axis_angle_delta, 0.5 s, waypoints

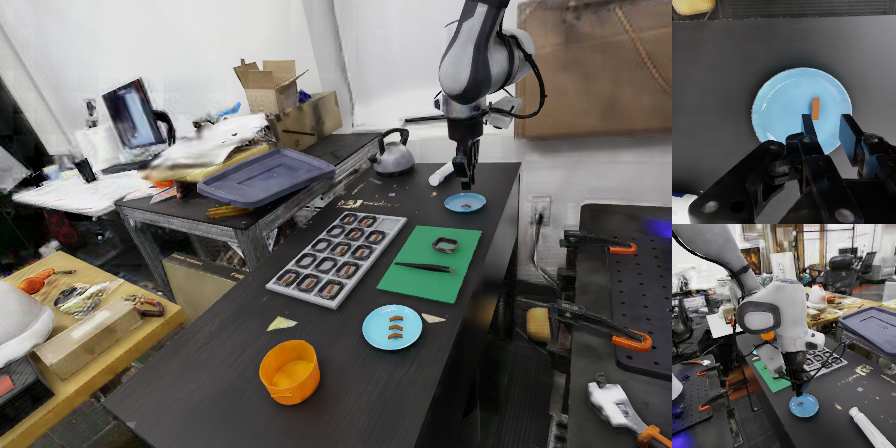R 416 -268 74, 0 -2 -100, 5 100 -2, 25. Camera 225 530 450, 54 -70 -47, -84 -50 -22

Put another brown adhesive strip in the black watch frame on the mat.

position: 0.9 -0.1 -2.9; rotation: 0.65 0.19 -0.74 2.2; gripper: 2.5
